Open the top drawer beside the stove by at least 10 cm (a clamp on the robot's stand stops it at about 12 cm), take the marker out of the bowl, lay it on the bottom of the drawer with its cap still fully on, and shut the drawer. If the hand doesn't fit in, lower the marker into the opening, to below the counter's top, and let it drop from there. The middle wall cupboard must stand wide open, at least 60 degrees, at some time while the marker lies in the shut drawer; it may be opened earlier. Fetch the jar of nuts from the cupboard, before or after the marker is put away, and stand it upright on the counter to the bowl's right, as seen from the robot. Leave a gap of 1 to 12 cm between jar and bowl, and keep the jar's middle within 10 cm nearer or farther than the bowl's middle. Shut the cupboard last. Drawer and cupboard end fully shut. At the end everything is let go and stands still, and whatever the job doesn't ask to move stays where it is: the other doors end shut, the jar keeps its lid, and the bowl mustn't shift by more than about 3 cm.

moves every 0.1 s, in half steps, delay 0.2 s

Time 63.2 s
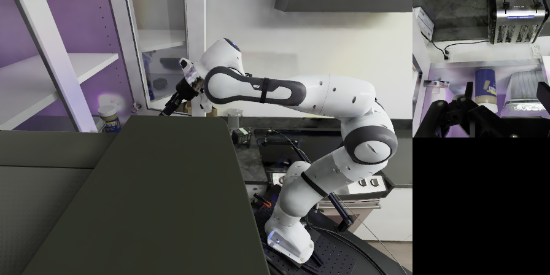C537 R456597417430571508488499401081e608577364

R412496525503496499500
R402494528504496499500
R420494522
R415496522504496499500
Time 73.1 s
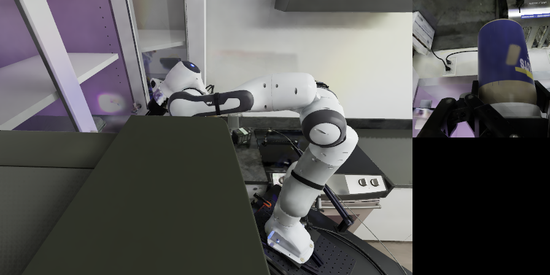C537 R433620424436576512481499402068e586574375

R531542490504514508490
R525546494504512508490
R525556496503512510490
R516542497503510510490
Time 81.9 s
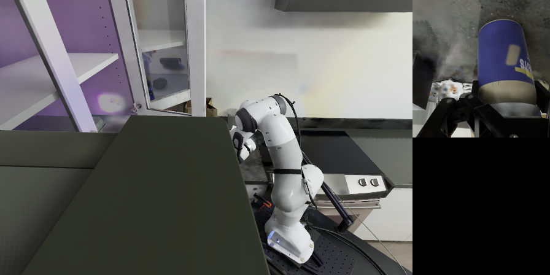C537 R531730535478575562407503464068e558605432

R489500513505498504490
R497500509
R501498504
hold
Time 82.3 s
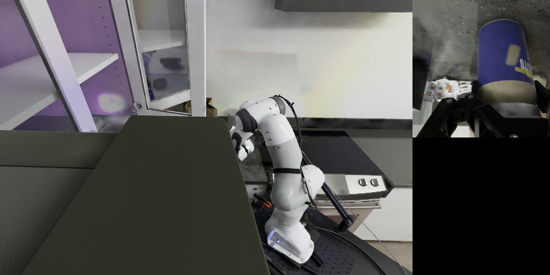C537 R528730537476573564407500465068e558607433

hold
hold
hold
R501500496
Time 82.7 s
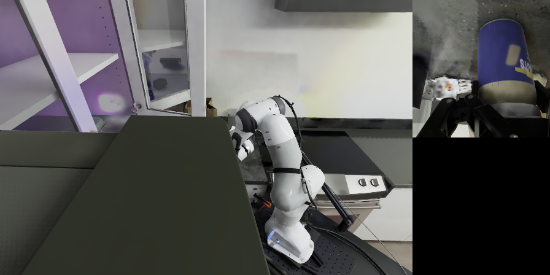C537 R528730537475573564407500464068e559607434

R501500496
R501500496
R501500496
R501500496
R501500496
R501500496
R501500496
R501500496
R501500496
R501500496
R501500496
R501500496498500499520
R501500496498500499520
R501500496498500499520
R501500496498500499513
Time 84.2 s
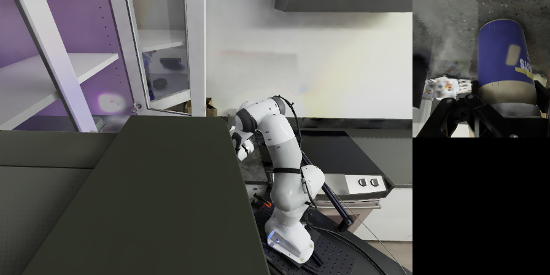C537 R528730537475573564407500464076e559607434

hold
hold
hold
hold
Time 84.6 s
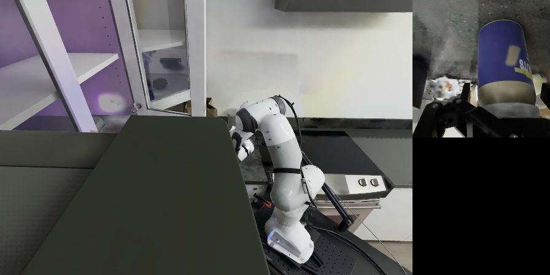C537 R529730537475573564407500464088e559607433

hold
hold
hold
hold
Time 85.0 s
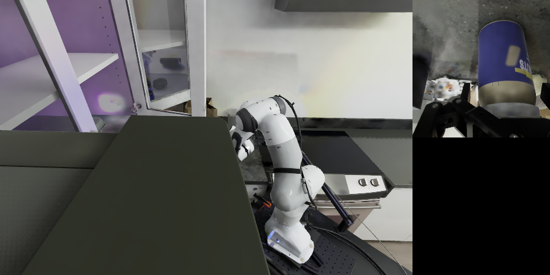C537 R529730537476573564407500464088e559607433

R503490492
R506480483
R514456461
R522434440
R523408425496500499500
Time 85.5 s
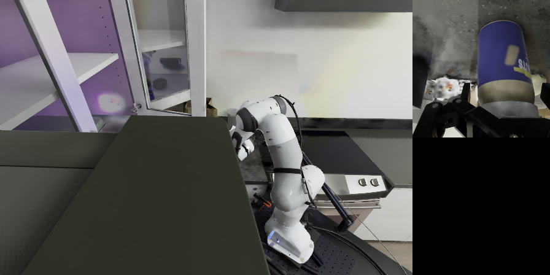C537 R529727535476573563407500464088e560603430

R520388416494500498500
R507370415487500495500
R498356418479502492500
R488344423476502491500
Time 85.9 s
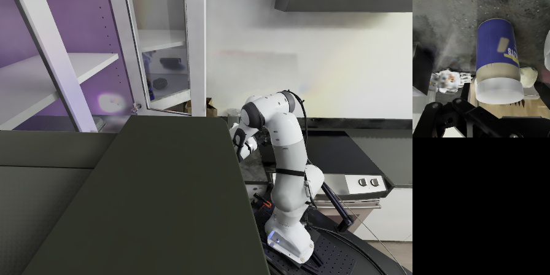C537 R531716527476575562407500464088e566593421

R482336427474502490500
R479336429473502492500
R482340434475502493500
R479364441481494495460
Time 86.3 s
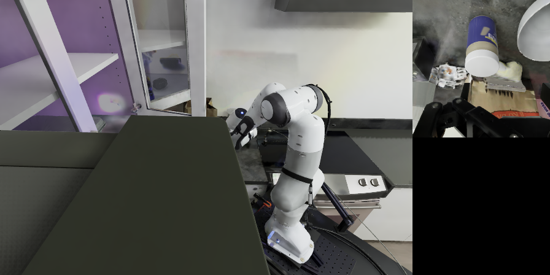C537 R527694517481584551407501464088e579580402

R477384453484486498460
R476418468492472504460
R470442476499462508460
R470460483503456510460
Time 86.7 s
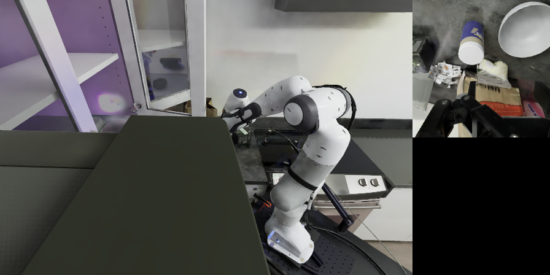C537 R525674507481589542410501457065e589575386

R472470483507452511460
R475470482507450511460
R475468480509450512465
R476464478508450514474
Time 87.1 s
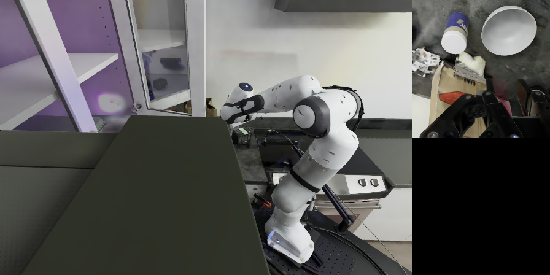C537 R520668503468587537423499436026e594574382

R476462478510450514484
R476462478510448514494
R475460480510450514500e549506511
R473460482508450514500e544508518
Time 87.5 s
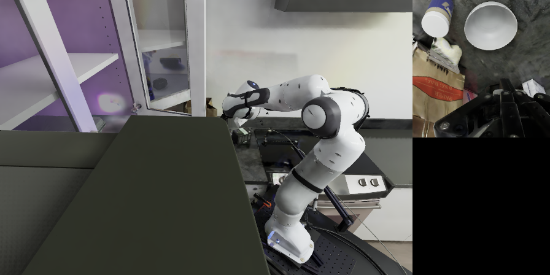C537 R517663498454584529444499417000e600575381

R469456485507450515500
R462452488505450517500
R456448492505452517500
R448446496502452518500
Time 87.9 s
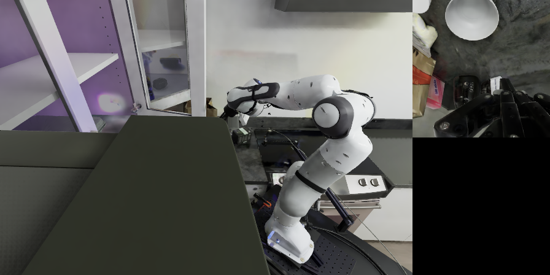C537 R513659491443580517470499405000e606576381

R443446498500452517500
R441446500500452517500
R440448506501454515500
R437452509502454513500
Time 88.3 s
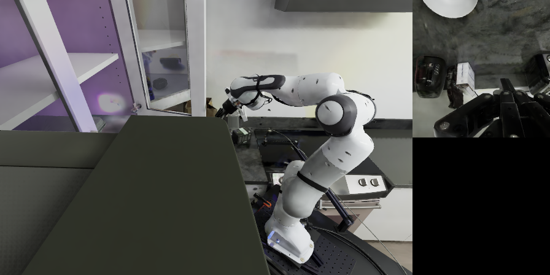C537 R506651484433574498499496400000e608576385

R436454513500454511500
R433456514501456509500
R431458513503456510500
R430460504504462508500
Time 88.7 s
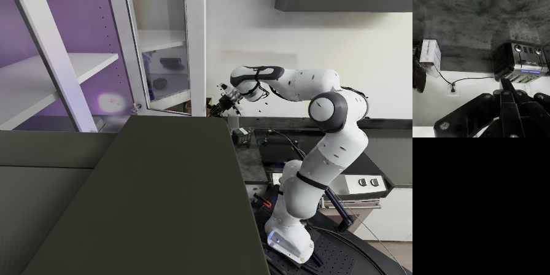C537 R499643477430567477527495404000e603576389

R430462494505466504500
R441472498506476502500
R443470488506482500500
R445468480506486502500
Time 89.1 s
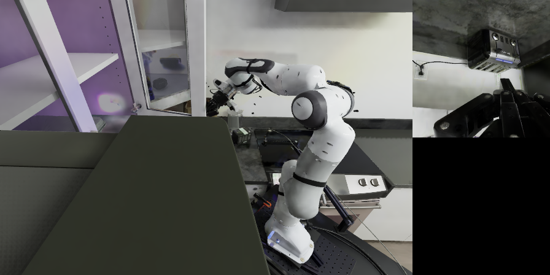C537 R491636471432563461548497412000e594576393

R446466472504486501500
R447464459503488503500
R446464450503492503500
R458472468
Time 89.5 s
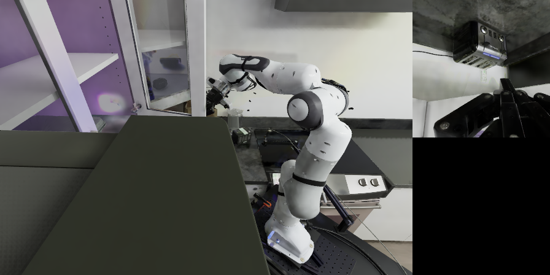C537 R485632463436562454557498418000e592576393

R464484465
R471498462501512498500
R465512449501520496500
R458518434499526496500
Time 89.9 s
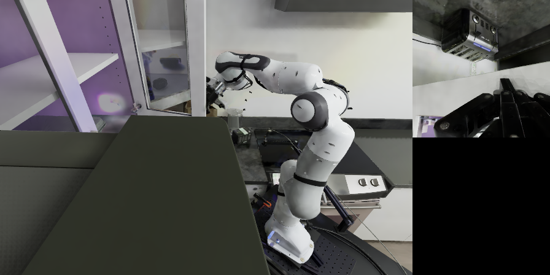C537 R481628454437561451562501421000e595576391

R460518434499526496500
R457516431499528497500
R456516435499530497500
R451516435499534497500
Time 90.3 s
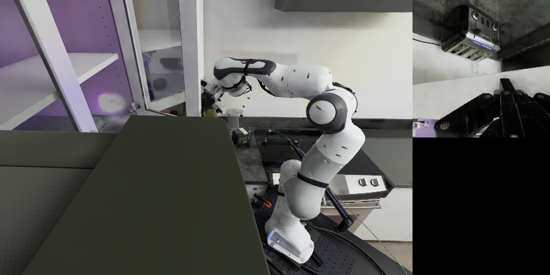C537 R475629443435561455557501418000e603576388

R446514438499534496500
R441512440499534497500e517500472
R435510444499534497500
R428510452496536499500
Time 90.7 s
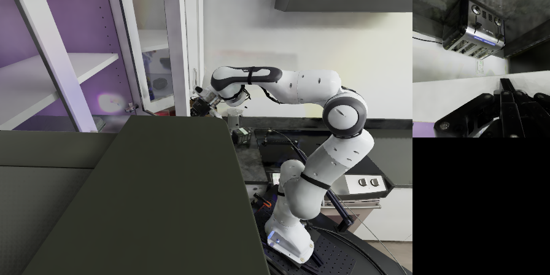C537 R467630428430562463548502412000e609576384

R421508461496536499500
R417508464494536498500
R411506470494536498500
R401506475494536500500
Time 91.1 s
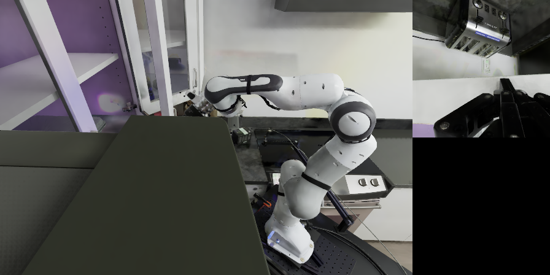C537 R459630418428562470540502408000e609576381

R394508476496536501500
R385508482496534501500
R380504486494534500500
R373498492494534500500
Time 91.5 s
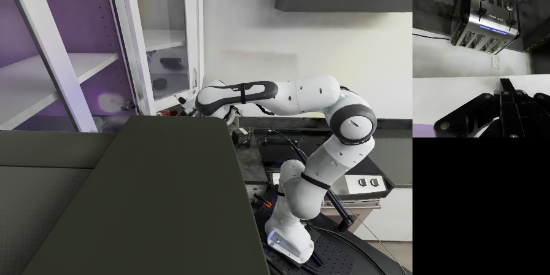C537 R449631410425562479529503404000e604575379

R368494499493534502500
R363492503495534502500
R369492510497532501500
R371492515497532501500
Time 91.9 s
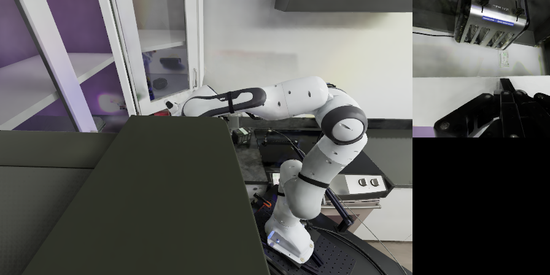C537 R436630405423562486519501402000e595574378

R370490519497532503500
R384492526497528503500
R398494529497524503500
R416496531496520505500
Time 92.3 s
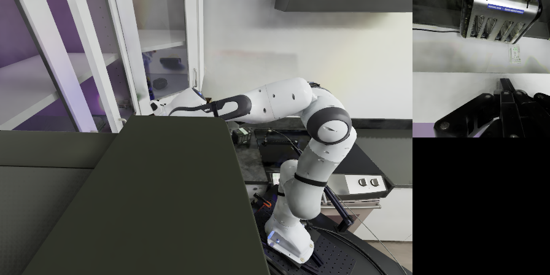C537 R422629403423563494509502400000e583574378

R431496532496516505500
R440498531496514505500
R443498528496514505500
R445498527496512505500
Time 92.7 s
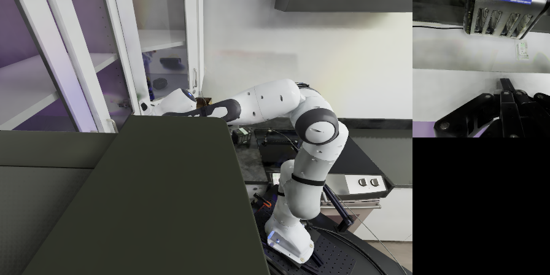C537 R416629403423563496506501400000e577575379

R444500524496512505500
R444500524497512503500
R446502525497512503500
R500500500500500500500
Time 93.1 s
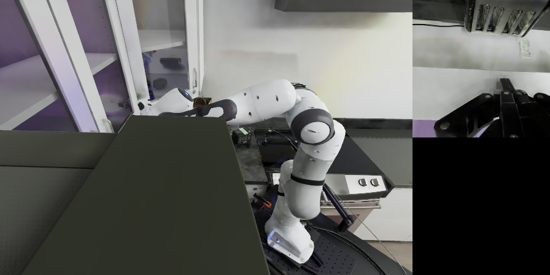C537 R414628404423563496506501400000e575575379

R500500500
hold
R500502506
R498506512
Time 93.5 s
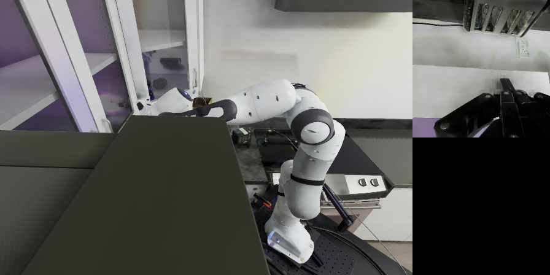C537 R414627402423563496507502400000e575575379

R497508514
R495508513
R494506511
R494502506
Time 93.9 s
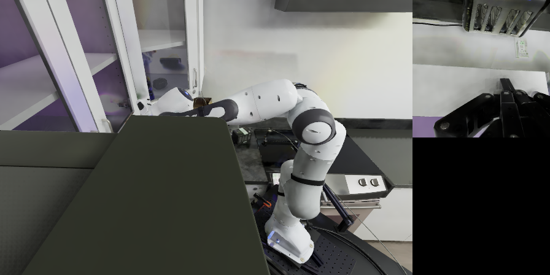C537 R415628403423563496507502400000e576575379

R492502504
R491500501
R491500501
R491498501
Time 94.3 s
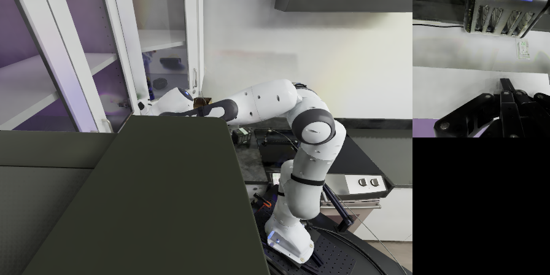C537 R415628403423564496506502400000e576575379

R493496502
R493494502
R493494502
R494494500
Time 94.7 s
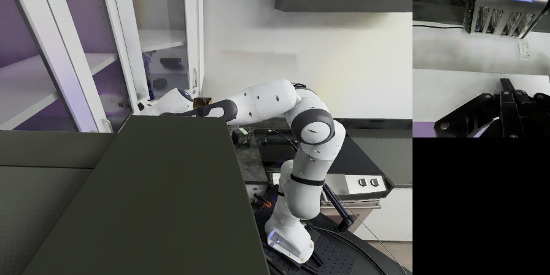C537 R415629403423564496506502400000e575575379

R496498501
hold
hold
hold
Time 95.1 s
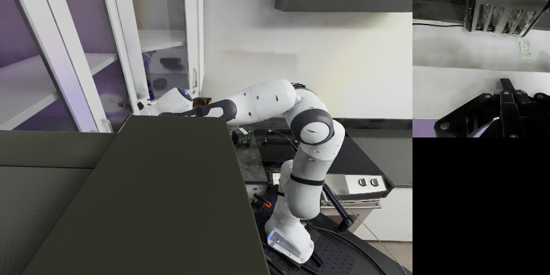C537 R414628404423563497506501400000e575575379

hold
R514496497
R527492497
R553482496500498500540
R574474495500498500540
R575478493500498500540
R584476490501498498540
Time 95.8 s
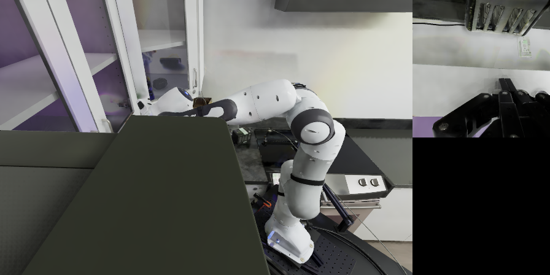C537 R416626404422562497505501400013e577575379

R587474489499498496540
R593472489499498496540
R596468493500498494540
R582482496503498492538
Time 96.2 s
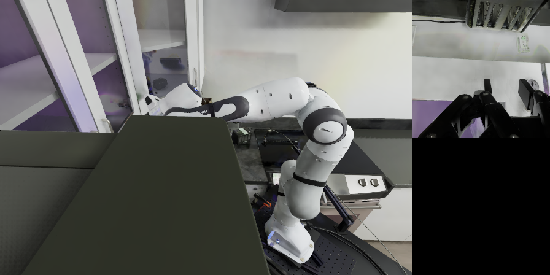C537 R424619403420560497505501400055e586574378

R565496498503498492529
R548510498503498492520
R535518498502498490511
R530520500502498490500
